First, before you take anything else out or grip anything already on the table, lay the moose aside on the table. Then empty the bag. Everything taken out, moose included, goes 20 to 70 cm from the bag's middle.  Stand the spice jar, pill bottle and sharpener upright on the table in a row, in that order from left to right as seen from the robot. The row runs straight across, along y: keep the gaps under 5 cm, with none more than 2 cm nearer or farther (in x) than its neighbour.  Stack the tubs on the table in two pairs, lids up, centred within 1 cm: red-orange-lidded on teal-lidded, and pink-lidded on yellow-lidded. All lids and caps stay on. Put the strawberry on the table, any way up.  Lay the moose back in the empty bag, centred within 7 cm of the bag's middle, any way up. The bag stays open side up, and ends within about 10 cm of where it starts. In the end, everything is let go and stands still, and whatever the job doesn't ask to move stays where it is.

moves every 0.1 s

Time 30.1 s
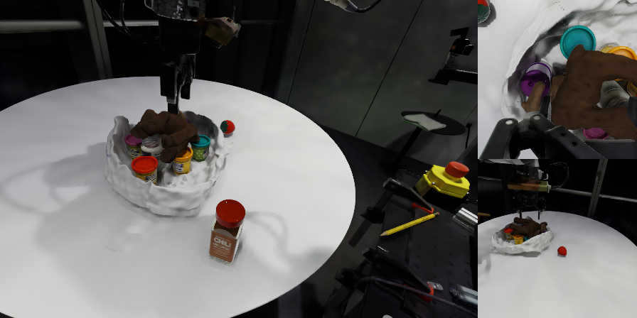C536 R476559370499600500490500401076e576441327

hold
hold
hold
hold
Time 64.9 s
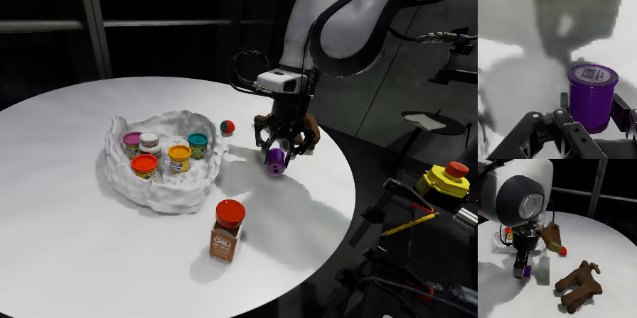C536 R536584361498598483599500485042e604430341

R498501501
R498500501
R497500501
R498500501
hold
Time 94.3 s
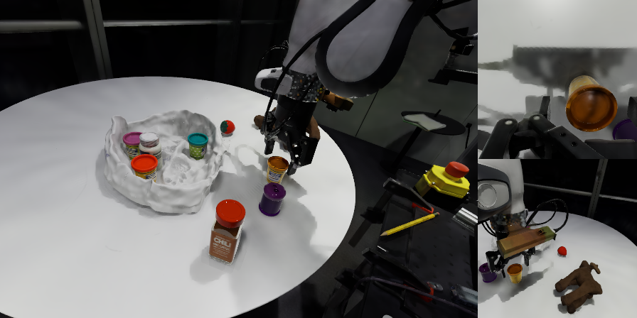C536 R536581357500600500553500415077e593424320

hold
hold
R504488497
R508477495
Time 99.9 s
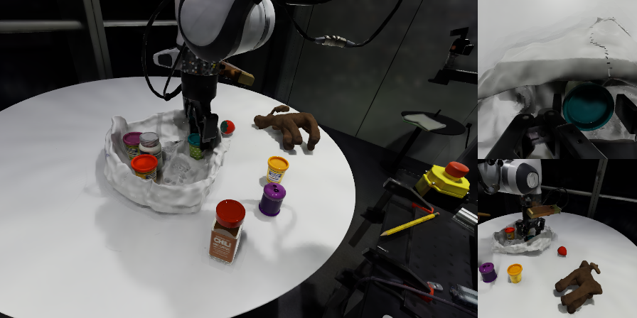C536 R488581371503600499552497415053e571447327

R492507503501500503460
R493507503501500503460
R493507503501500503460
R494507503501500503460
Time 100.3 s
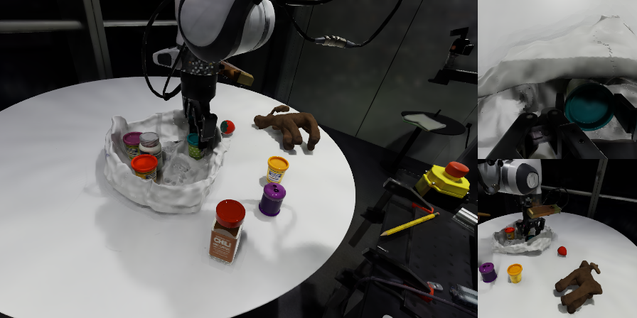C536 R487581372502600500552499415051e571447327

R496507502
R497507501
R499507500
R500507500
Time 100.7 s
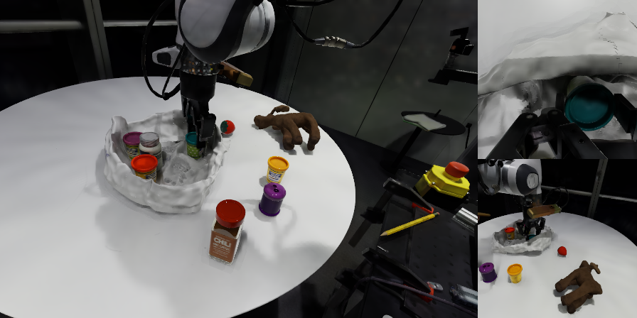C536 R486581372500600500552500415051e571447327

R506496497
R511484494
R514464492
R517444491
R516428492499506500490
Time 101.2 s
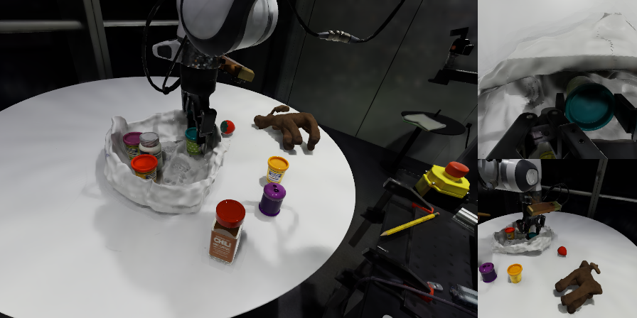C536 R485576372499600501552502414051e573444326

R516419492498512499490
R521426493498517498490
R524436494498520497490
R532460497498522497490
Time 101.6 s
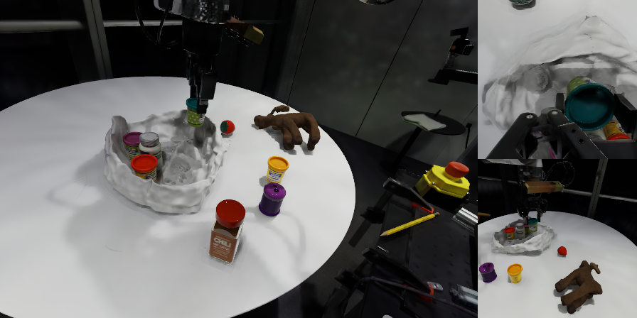C536 R486557374498600502538503408051e580435323

R537479499497523497490
R547496499497523497490
R554505498497522498490
R550505496497519499490
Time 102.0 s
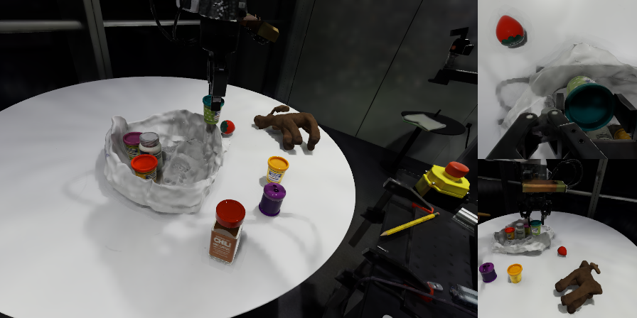C536 R496558377501600502518501402051e583432322

R550507495498519500490
R549507494498519501490
R546506493498518501490
R547509493498518502490
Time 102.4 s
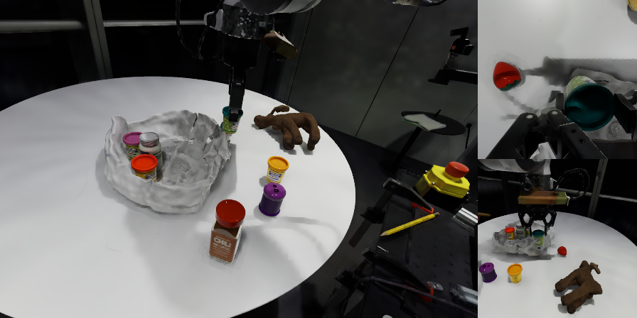C536 R508564378502600501500501400051e586430322

R547512494498519502490
R543511494498518502490
R538514494498518501490
R530514494498517501490
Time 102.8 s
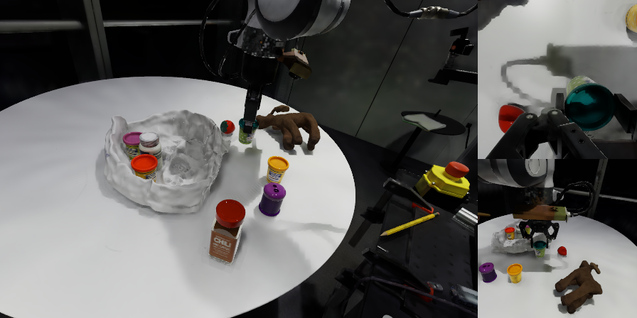C536 R519571379501600501484501401051e587429322

R524514494498515501490
R516508495499511501490
R512508495499508501490
R509508496499507501490
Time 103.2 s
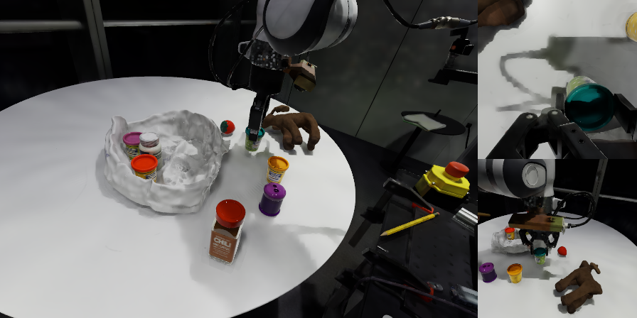C536 R523575379501600501474502403051e587430323

R508508495498506501490
R507508496498506501490
R506505496498505501490
R507503495499504501490
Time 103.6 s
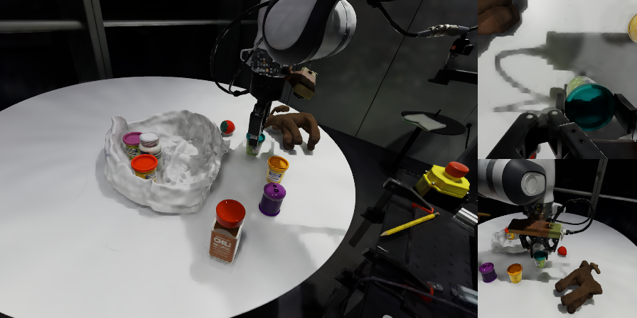C536 R524579379501600501470501404051e585431324

R508502493
R509501491
R510501491
R508499491
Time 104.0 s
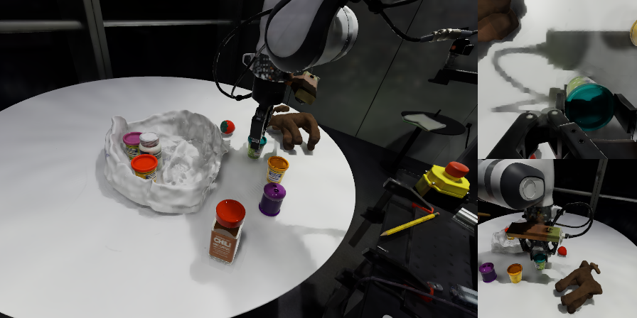C536 R525580378501600502470502405051e585431324

R506497492
R504496493
R503495493
R503495493
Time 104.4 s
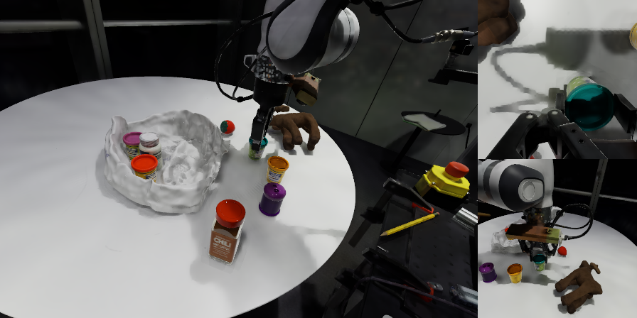C536 R526581378501600501469502405051e585431324

R503495494
R502494495
R502494496
R501494498
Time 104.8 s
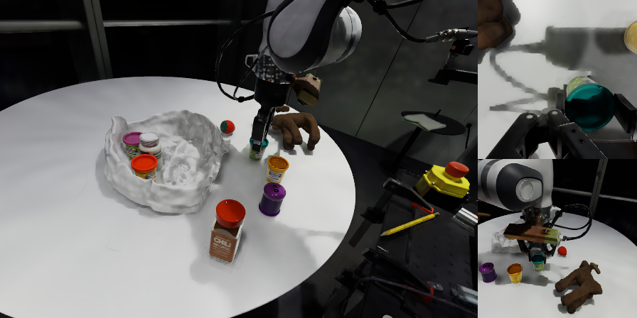C536 R526580377500600500468501405051e585431324

R501496499
R501498500
hold
hold
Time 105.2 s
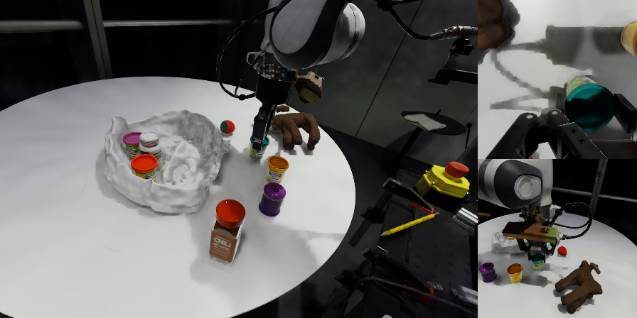C536 R526579376500600500468500405051e586430323

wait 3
R499505501
R498508502
R499509502
R499510502
R499509502
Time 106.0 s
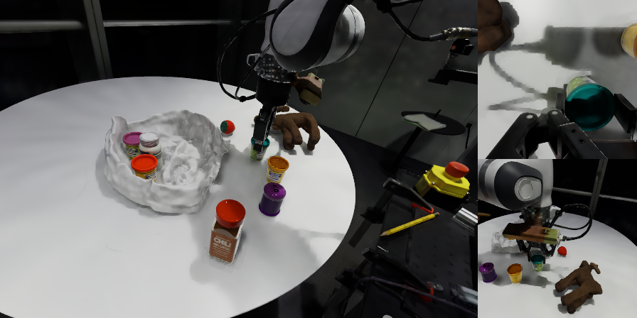C536 R527580376500600500468500405051e586430324

R498509502
R497507503500499500526
R497506503500499500526
R497506504500500500526
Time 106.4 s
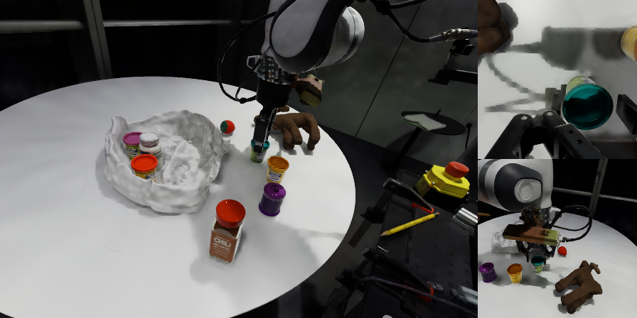C536 R527581376500600499468500405063e586431324

R497505504501500500518
R496505504501500500509
R496505503
R497504503
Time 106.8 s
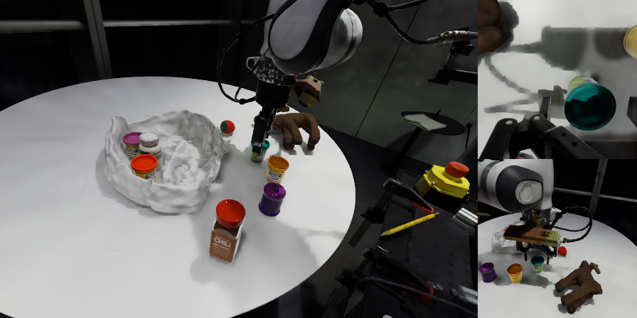C536 R527582376501600500468500405076e585431324

R498502502
hold
hold
hold
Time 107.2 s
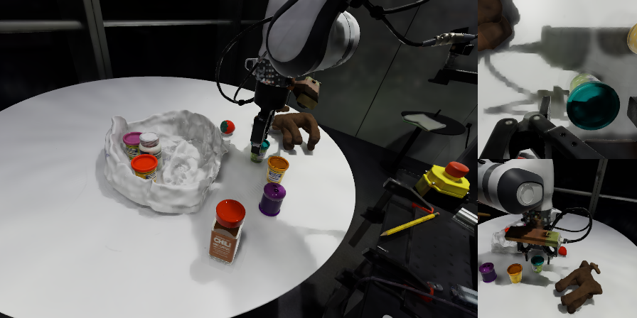C536 R526582377500600500468500405076e585432324

hold
R504487495
R507475492
R496459487500500500493
R487445482499500500493
R478448479
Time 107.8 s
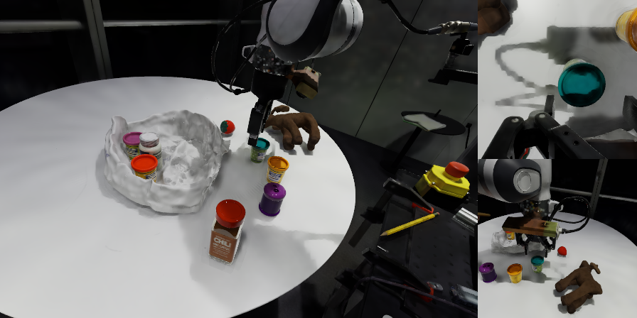C536 R522574375498600501470500405069e587429321

R471457479
R467469482499502497500
R475482488500502496500
R473488490500502495500
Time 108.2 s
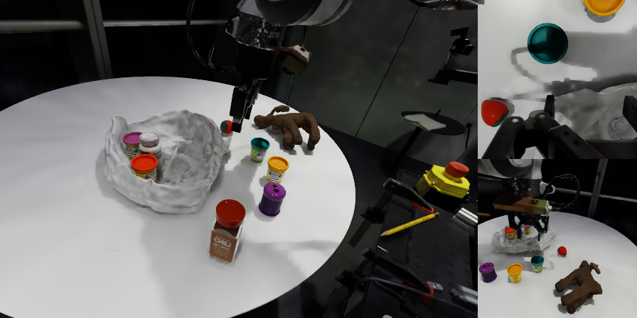C536 R511564369496600499471498404069e589426317

R470491492500502495500
R464492492500503495500
R469495494501503496500
R467497493501502496500
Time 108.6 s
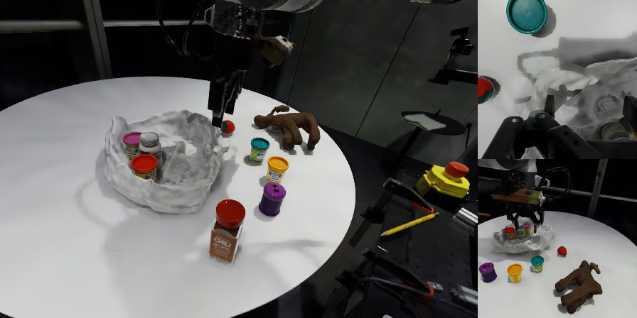C536 R500561366496600499471498404069e585428316

R466498492501502495500
R461498491501502495500
R468498494501502495500
R465501495501503496500
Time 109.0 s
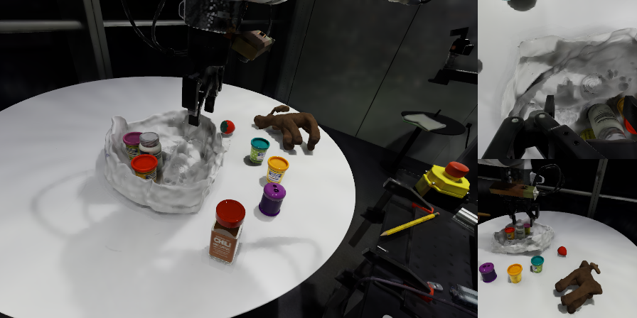C536 R488560362496600499471498404069e580432316

R464503496501503496500
R460504496501503496500
R466504497501502495500
R466506496501502495500
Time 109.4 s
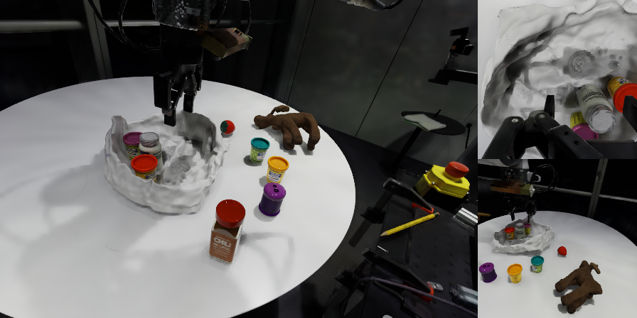C536 R477561360497600499471498404069e574438316

R468506496501503495500
R470506497501503496500
R477505499501503496500
R482506500501503496500
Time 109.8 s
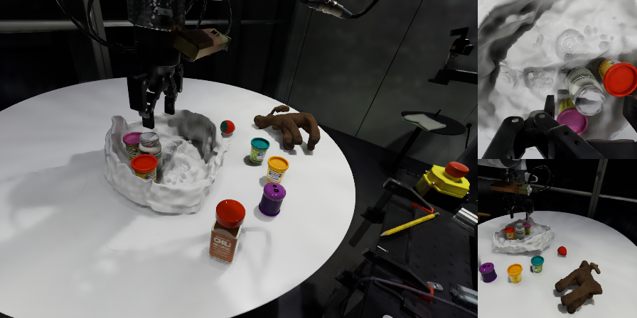C536 R468562357497600499471498404069e569444316

R486506501501503496500
R488505501501503496500
R490504500501503496500
R492504500501503496500
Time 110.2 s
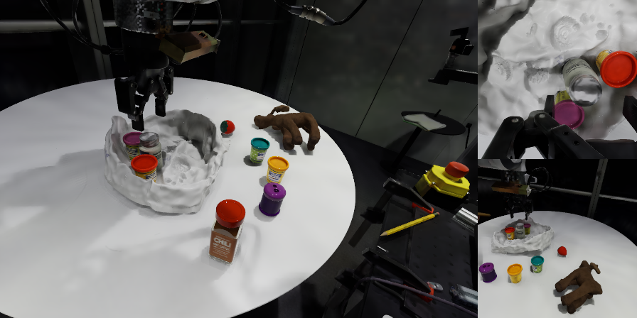C536 R463564356497600499472498404069e566448316

R495503501501503496500
R499504501501503496500
R502506501501503496500
R504506500501503496500
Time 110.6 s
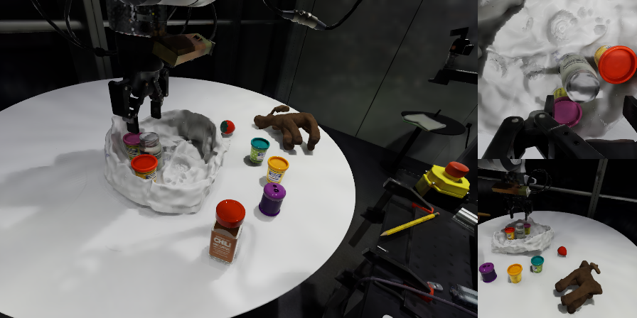C536 R462565356497600499472498404069e565450316

R504505501501503496500
R504502501501503497500
R504500502501503497500
R504499503501503497500
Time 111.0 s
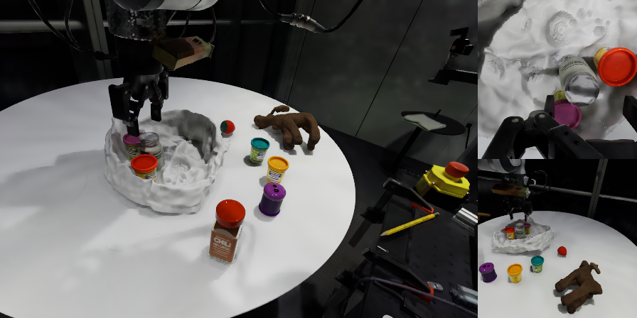C536 R462566355498600498472498404069e564450316

R504499503501503497500
R504499503501503497500
R504500503501503497500
R503500503501502498500
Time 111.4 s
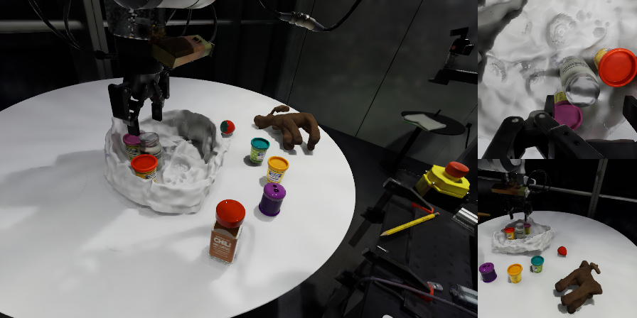C536 R462566356499600499469499405069e564451316

R502500502
R501500502
R501500501
hold
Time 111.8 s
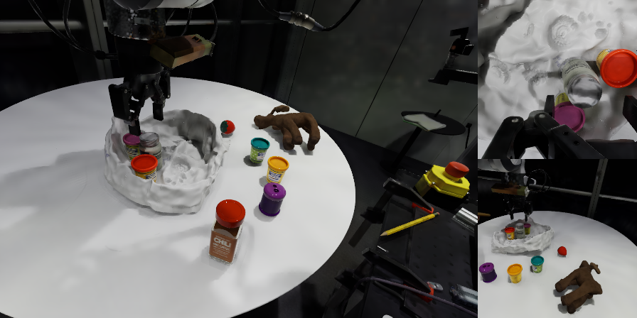C536 R463566356500600500469500405069e564451316

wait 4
R496510500
R492519502
R493525502
R495528502
R497522501
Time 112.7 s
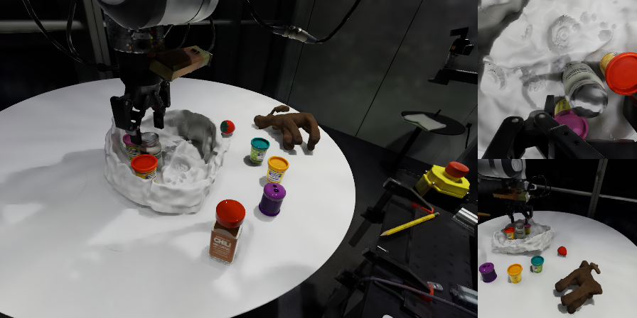C536 R463572356502600499469500405069e562454317

R497514501
R496506501501500502460
R495502501501500503460
R495500501501500503460
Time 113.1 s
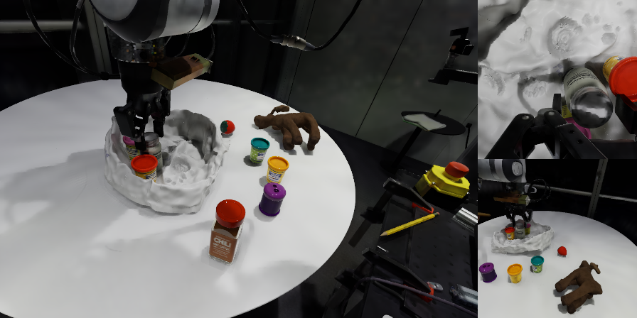C536 R463575356503600499469500405051e561456317

R495500501501500503460
R495500501501500503460
R495500501501500502460
R497501501501500502461
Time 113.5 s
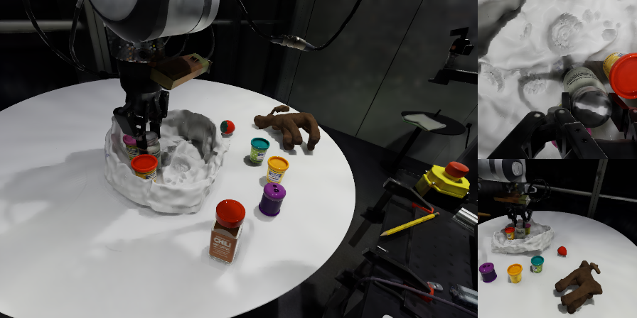C536 R462575356501600499469500405040e561456317

R498501500501500501461
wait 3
R502501499
R508489497
R513477496
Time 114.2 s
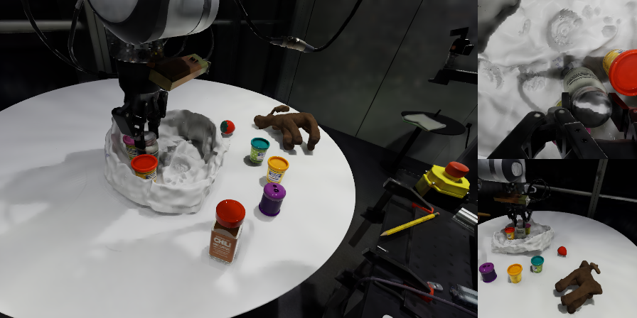C536 R461574356500600500469500405040e562455317

R517456495
R519437495500499500490
R523422493500494499490
R529416490499489498490
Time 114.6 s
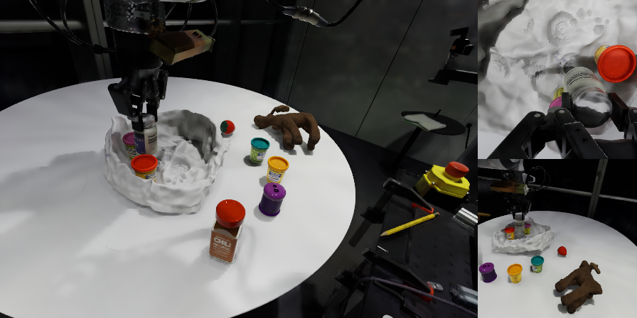C536 R462560355498600501471500404040e566447315

R541427481499485497490
R551442473499482497490
R559461468499482497490
R562474465499483496490
